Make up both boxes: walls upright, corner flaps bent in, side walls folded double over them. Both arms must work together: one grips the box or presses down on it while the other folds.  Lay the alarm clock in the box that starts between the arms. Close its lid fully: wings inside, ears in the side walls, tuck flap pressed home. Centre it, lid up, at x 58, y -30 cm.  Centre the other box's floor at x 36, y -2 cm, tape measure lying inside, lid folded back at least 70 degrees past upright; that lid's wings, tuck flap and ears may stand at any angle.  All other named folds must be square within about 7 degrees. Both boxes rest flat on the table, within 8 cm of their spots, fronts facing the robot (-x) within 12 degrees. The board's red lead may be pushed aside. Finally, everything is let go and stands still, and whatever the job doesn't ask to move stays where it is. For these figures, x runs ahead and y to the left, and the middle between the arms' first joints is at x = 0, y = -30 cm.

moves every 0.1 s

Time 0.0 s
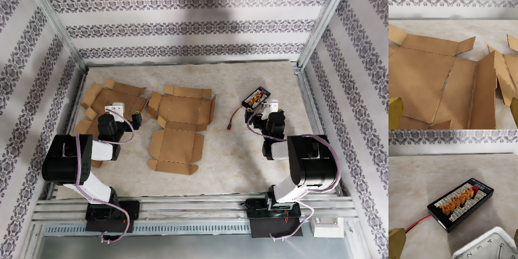C560 R564710394500534594600501500093 L417713396507537593600495494093

R486500494495502504491 L503499496495502498495
R472501488491504507491 L506499492489505496495
R470498487490505508495 L507496491488506495500
R473492487490509510490 L510490493488507494493
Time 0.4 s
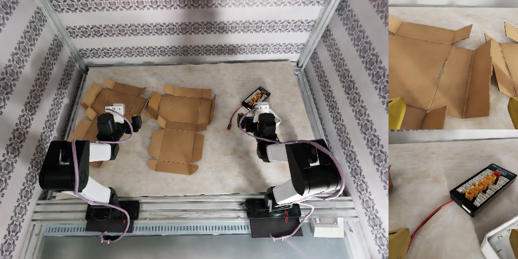C560 R554713390495543590600505503082 L418715393511545588599493492087

R476492488488513511490 L510491493485508493493
R478492489489513510494 L510495492485507493500
R476493487488513511490 L510496489484507492494
R477495484487515511490 L511497486483508491495
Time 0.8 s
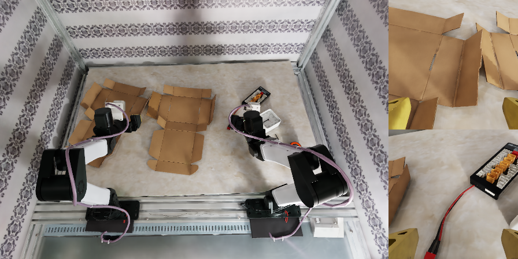C560 R542713386495554584599514496068 L420714391518557580598486488078

R479494486489514510495 L510496488485507491500
R478492485489514511490 L511493488485508491494
R477492484488515511490 L512493487484509491494
R478492486489514510495 L511492488486508492500
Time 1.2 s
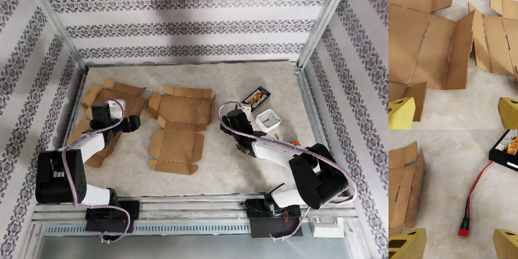C560 R531712381494564576596524487057 L422714388526568569596477486071

R476493485488514510490 L512492487485508492494
R476500483485514509490 L513495484483509492494
R479503483486513507495 L512495486485509492500
R477502482485513507490 L511497484484509492494
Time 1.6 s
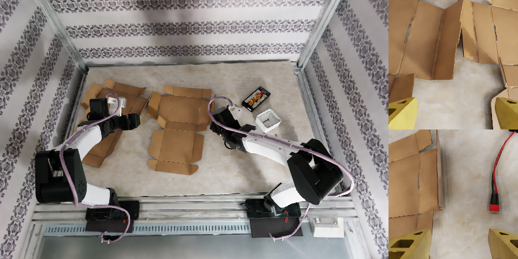C560 R520711377492573568592531477045 L425712385534574558594470484064

R475502481485513508490 L512501482481510491494
R476500484487512507495 L512500483483509492500
R473501482486511508490 L512499483483509491494
R471502480484511509490 L513499480482510491494
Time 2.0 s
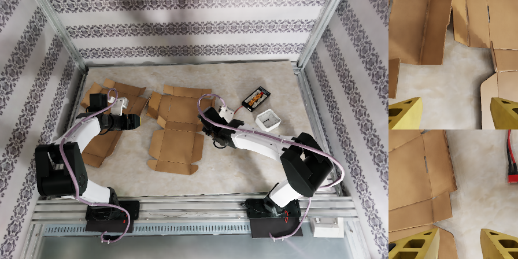C560 R510711373492580559587535465031 L427713381541580543591462483056

R472501481485509509495 L512498483483509491500
R469501479484509510490 L512497482483509491494
R468502477483510510490 L513497480482509490494
R470502479484509509494 L512497481483508491500
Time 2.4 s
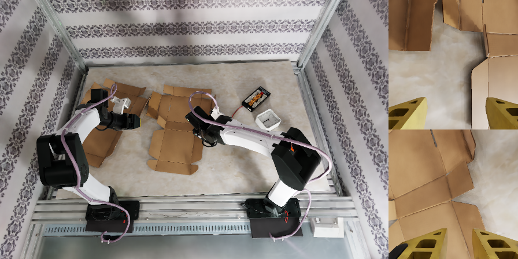C560 R498711368486586549580539455019 L429713379548583528588455484049

R468502477483509509490 L512497480482509490494
R468502476482509509491 L513497478481509489494
R470501478483508508500 L512497480482508490500
R470501478483508508490 L513498479482507490494
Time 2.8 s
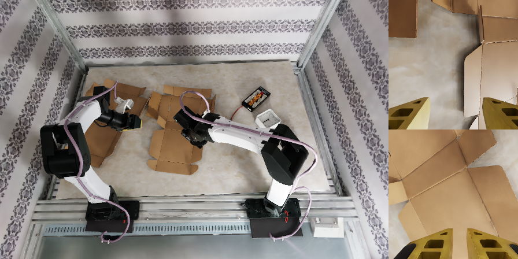C560 R487711364480590539573540445005 L431714376553584512585449485042

R473501478484508508490 L514498479483507490494
R474501479485507507500 L514498481484507490500
R479502481487506505500 L514497483486506490500
R488501486490504503500 L515498485488504491500
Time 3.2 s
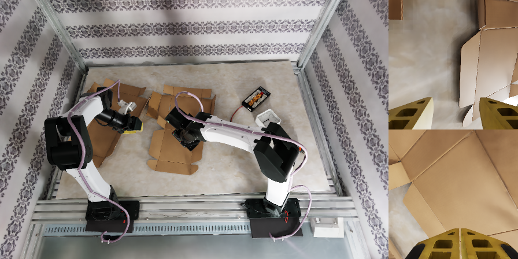C560 R479711360474592530567540437000 L433716373557582500582444488038

R496501490493503501500 L516499486491503492500
R501500493495502499500 L517499487492503493500
R501500495496502499500 L518500488493503493500
R501499495496502498500 L517502488492502494500
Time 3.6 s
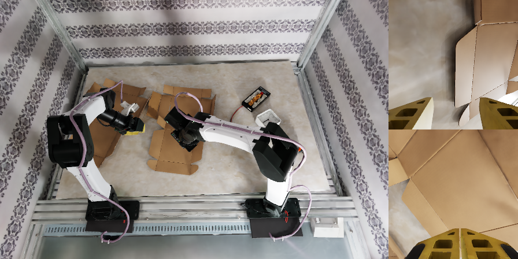C560 R478712359473592528566539435000 L435717372558581496581442487038

R501499495497501499500 L515504488492501494500
R501500496 L515505488492501494500
R502501496 L514505488492500494500
R501501497 L512503490493500494500
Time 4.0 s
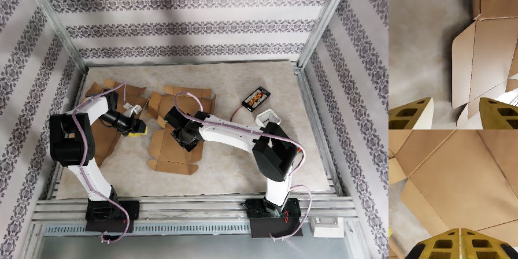C560 R478711358474593526565537434000 L437719370558581493580441487038

L510501492494500494500
L509500493495499495500
L509499493495499495500
L509499493495499495500
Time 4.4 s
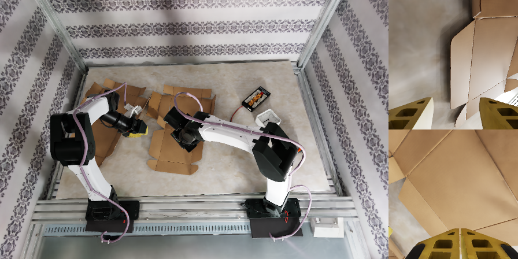C560 R478712358474593526565537434000 L438719370560580492579440488038

L507499494496500495500
L505499494496500497500
L503500495497500498500
L501499495
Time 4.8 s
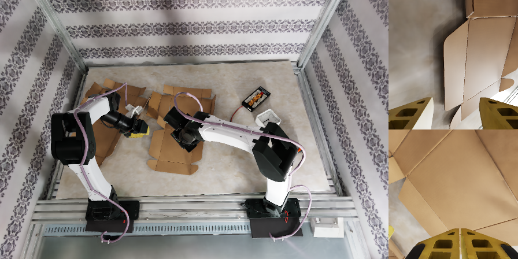C560 R478712358474593526565537434000 L439719370562578491577437489038

L500499495
L500500496
L499500497
L499500498
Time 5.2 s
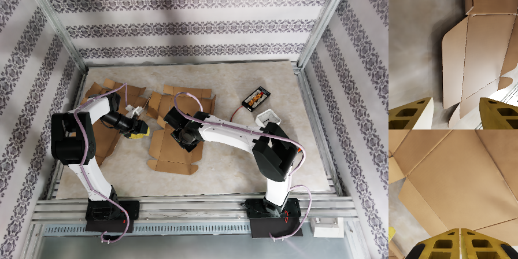C560 R478712358474593526565537434000 L439719369563577490577437490038

hold
hold
hold
hold
R498511503 L502507500
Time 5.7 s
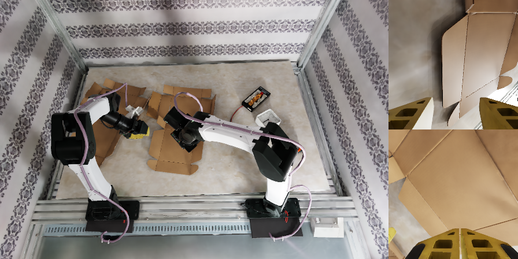C560 R478712358474593526565537434000 L440719368563577489577437491038

R495523506 L505514500
R492534508 L507520502
R491542510 L509523507503500501500
R491542511 L511521510505500500500
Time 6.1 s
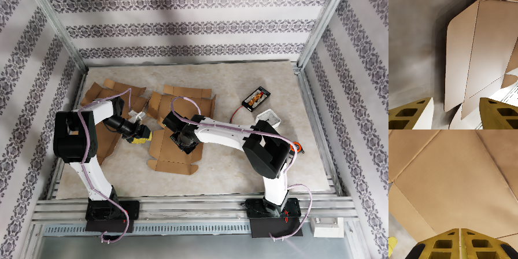C560 R477721358476594524566534433000 L442724365562577485577436494038

R489539513 L514519512506500500500
R490532511502500503500 L510515513506500500500
R493528509502500503500 L506512514506499500500
R496524506 L502509514506499500500
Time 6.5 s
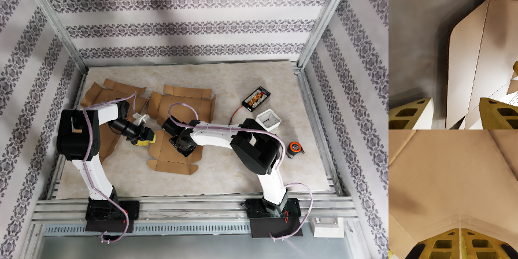C560 R475730360476594525566534433000 L444729365562577485577437493038

R497524505 L501508512506499500500
R498518504 L501506511506499500500
R499514504 L501505510505500500500
R500512503 L507503510505500500500
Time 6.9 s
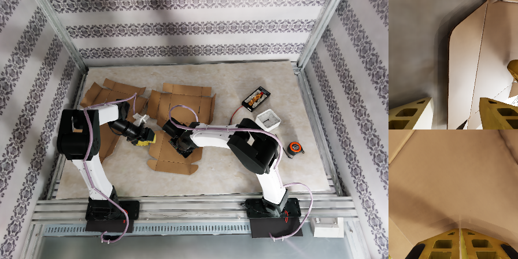C560 R474732361474593526566536434000 L445730365562577486577437493038

R501512502 L512503509505500500500
R502512502 L517503508505500500500
R502512502 L518503507505500500500
R503511501 L511503508505499501500
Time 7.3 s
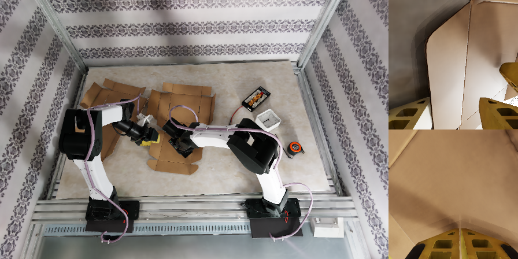C560 R473733361473593526565537434000 L449730365563576485576435493037

R503511501 L505504508505499502500
R504511501 L504498508506499502489
R504511500 L507493508506500502489
R504511500 L506493509507500502485
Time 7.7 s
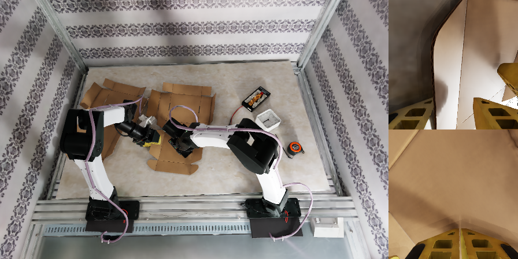C560 R473733361473593527565538434000 L451730363563576484576435495025

R504511500 L503493512508500502490
R504511500 L500494514509500502487
R504511500 L500495514509500502492
R506496498 L500496514509500502487
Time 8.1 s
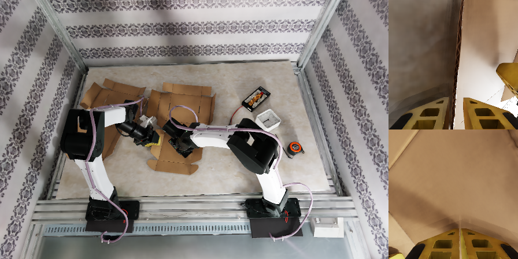C560 R473733361473593527565538434000 L452730363563576483576435495006

R508481496 L500497514509500502491
R508479496 L500498514509500502500
R509466495 L500498514508499502500
R509456494 L499498514508499502500
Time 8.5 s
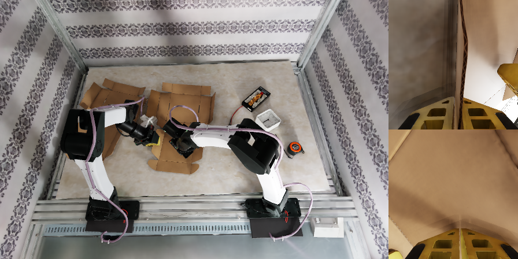C560 R475732360476594525566535433000 L452730363563575483576435494001

R507449495 L499498514508499502500
R502452499502500503500 L499498514508499502500
R501455500502500503500 L498498514508499502500
R502460499 L498498512507499502500
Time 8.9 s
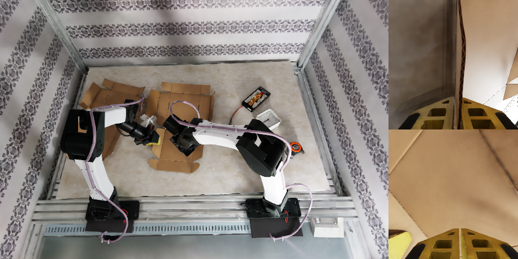C560 R476725359476594524566534433000 L452730364563576485576435494001

R502461498 L498498510506499502500
R501460499502500503500 L498498508505500502500
R501461499502500503500 L499498506504500501500
R500462500502500504500 L500499504503501501500
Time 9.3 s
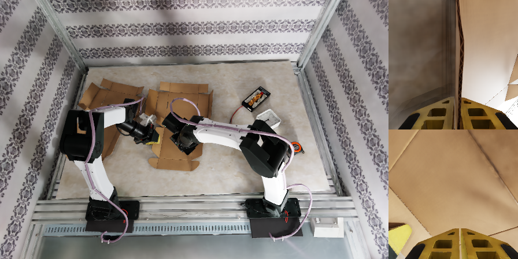C560 R477721358477594524567533433000 L452730366562577488577437493001

R500463500503500504500 L500499503
R500463500503500504500 L500499502
R500464500503500504500
R499466501503500504500 L500499502
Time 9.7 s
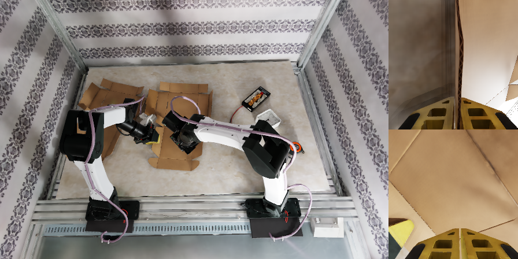C560 R477719358477595524567533433000 L452730366562578488577437493001

R499469502503500504500
R499471502503500504500
R499472502503500504500
R499472502503500504500
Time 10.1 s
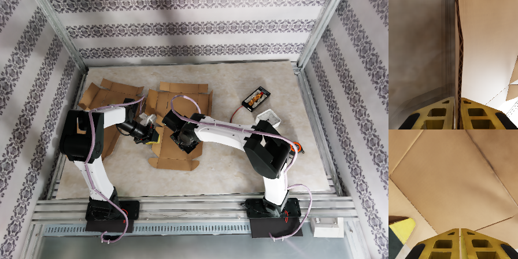C560 R478716358477594524566533433000 L452730366562578488577437493001

R498475502503500504500
R499484501502500502500
R501495500
R502503500
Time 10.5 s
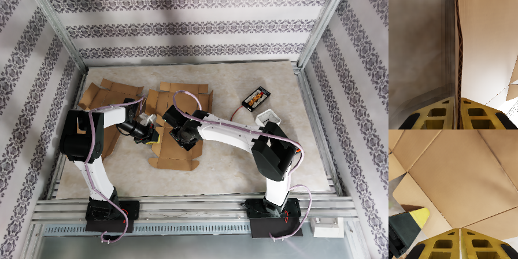C560 R477710358474593526565537434000 L452730366562578488577437492001

R501504500
R500503500
R500503501
R500503501
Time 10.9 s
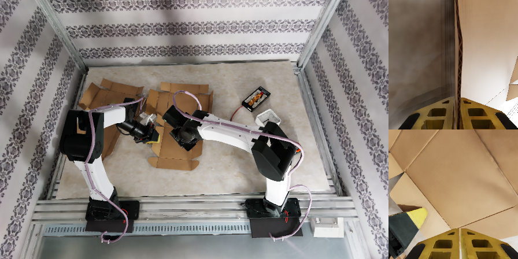C560 R477710358474593526565537434000 L452730366562578489577437491001

R500502501
R500503501
R500502501
R500502501
R500503500
R514500496500500500514 L502498502500504503500
R528498491500500500510 L504497504501508506500
R540496485500500500506 L505496504501511509500
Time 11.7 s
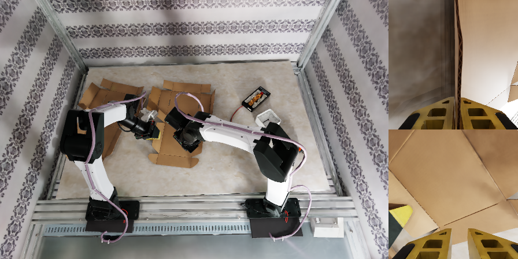C560 R482712356476594525567534434011 L453727371559581492579441482001

R544489485501501501507 L505500495496513511500
R542485487501500503508 L503505488492513512500
R542489486500500502505 L501508484491512513500
R544494483499499501509 L500508483491512514500
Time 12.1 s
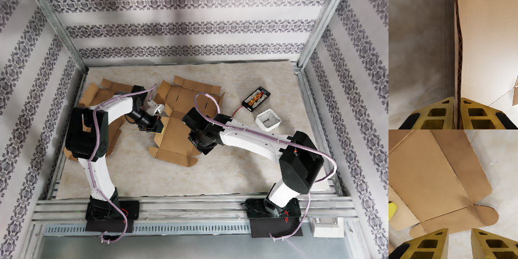C560 R495707353475593528565538434019 L456725375548587491581451468001

R544496480498499500509 L500507483491513514500
R544496478498498500505 L500507484492513514500
R544496478498498500510 L499508483492512514500
R545497478497498500510 L498509482493512515500
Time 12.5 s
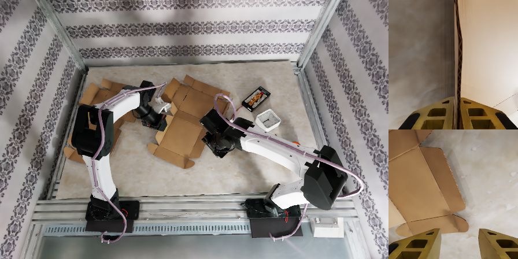C560 R508704349475592529564538434033 L458723377537592489581463455001

R544499478497498500505 L497509483493512515500
R530502482496498500500 L498510484495514516500
R516505485496497500500 L498511484496516518500
R506508488496497500500 L499511485498518519500
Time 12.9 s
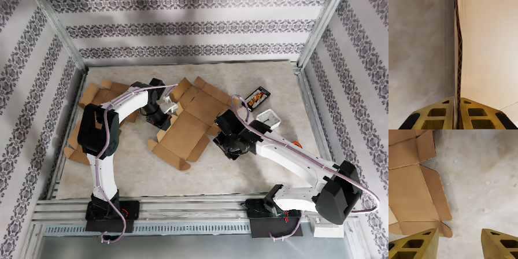C560 R517701346475592529565538434035 L460723378523597491577476440001

R504508490496498500500 L498512487500518519500
R504508491496499500500 L497512488501518519500
R503506492497499501500 L495513491502518519500
R503505494 L496513494503519519500
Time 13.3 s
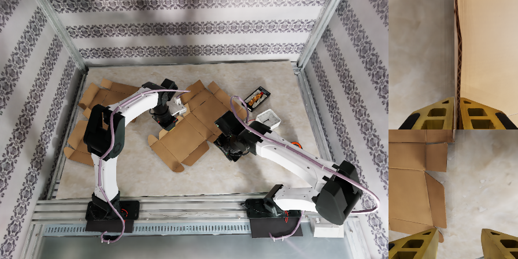C560 R518703344475593527566536434035 L463722379508600499565494425001

R501502496 L496513496505519518500
L496514498506519517500
L498514501508519516500
L500514504507521513500
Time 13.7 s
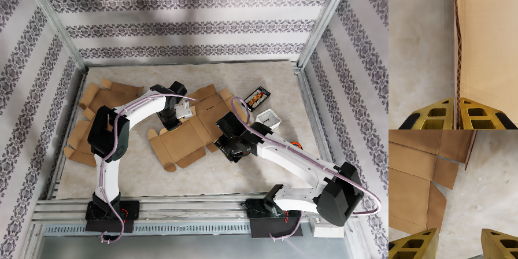C560 R518703344474593526566536434035 L466722381497599510548511413001

L501514505505522511500
L501515505502524509500
L503516506499525507500
L505517508497527506500
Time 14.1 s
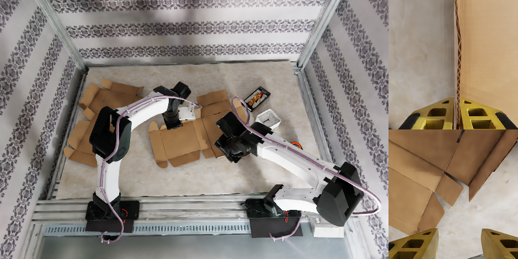C560 R518704344474593526566536434035 L467722384495598518525518405001

L508516511497528505500
L510514513497528504500
L510514513496528504500
L509514512496528504500
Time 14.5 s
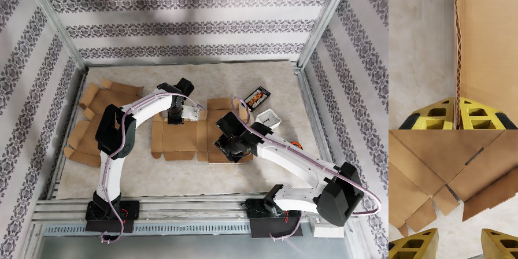C560 R518704344474593526566536434035 L472722391498598522497522402001

L509516509494528503500
L508517506493528503500
L508517505493528503500
L507518503492528503500
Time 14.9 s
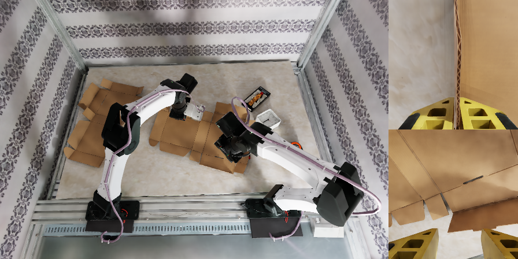C560 R518704344474593526566536434035 L477721397503597525469524408001

L506518502492528503500
L505519500491528503500
L503520498490527504500
R491508508 L503521497489527504500
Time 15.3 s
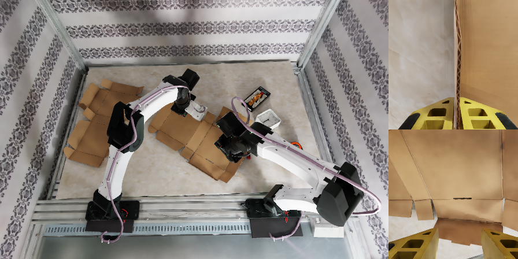C560 R518703344474593526566536434035 L482721403509596525444526421001

R482516514 L503522496489527504500
R483516514 L499523491488520504500
R481520515 L494525486488512504500
R480517514 L491526483488505504500
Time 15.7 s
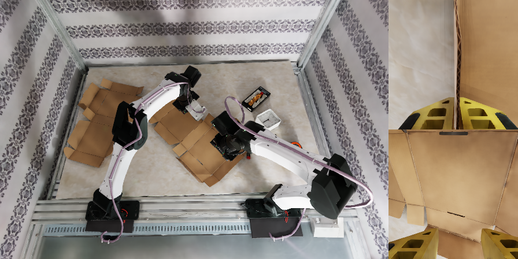C560 R514708347474593526566536434035 L485721405512596524429525434001

R479518514 L490526484488501503500
R484514511 L490526484488499503500
R485511511 L490527484488499503500
R486510510 L490528484488498503500
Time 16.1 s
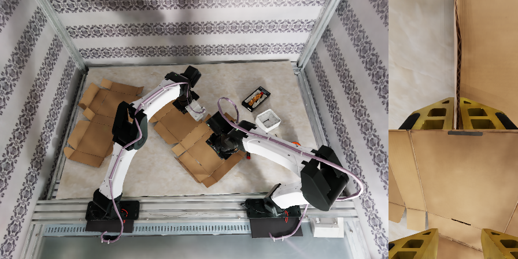C560 R510712350474593525566536434035 L485721405512596523428525436001

R486511510 L490528484488498503500
R487509509 L490529484488498503500
R488507509 L490529484488498503500
R488506509 L490529484488498503500
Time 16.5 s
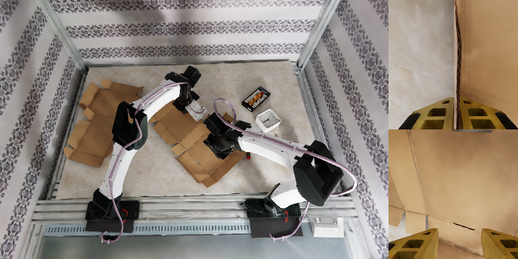C560 R508714351474593525566536434035 L485721405512596523427525436001

R487506510 L490530484488498503500
R487506510 L490530485488498503500
R489503509 L490527485489498502500
R490500508 L492518487492498502500
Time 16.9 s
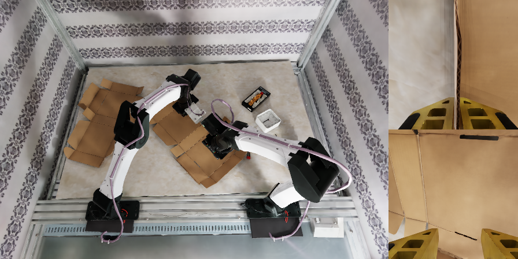C560 R507717352474594524566535434035 L483727404510598518427520434001

R491498507 L494509489494498501500
R492498507 L497505492496499500500
R492498507 L497505492496499500500
R492499507 L496504493496499501500
